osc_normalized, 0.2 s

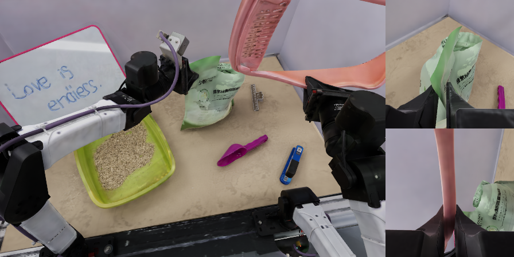R 221 -337 364, 91 -39 -13, -15 -1 -99, 9. L 385 -84 283, 64 -76 -12, -75 -65 11, 11. Camera -124 1 749, 56 -9 -82, -16 -99 0

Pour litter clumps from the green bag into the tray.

[0.000, 0.000, 0.000, 0.000, 0.000, 0.000, 1.00, -0.001, 0.019, -0.048, 0.044, 0.024, 0.007, 0.10]
